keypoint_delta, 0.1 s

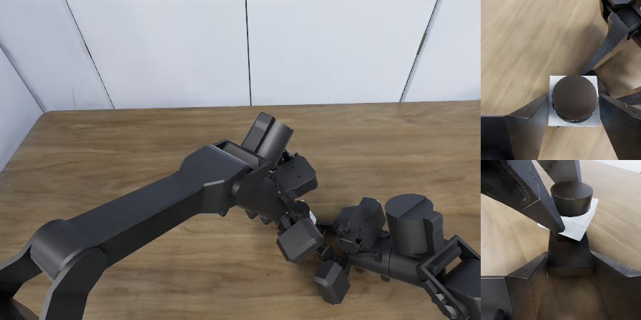R 102 536 289, -70 47 54, 61 0 79, 39. L 68 501 315, 52 82 23, 40 0 -92, 42. Camera 551, -5 74 67, 100 6 0

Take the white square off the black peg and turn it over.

R500500500524500531476500469 L500485500483500538517500461
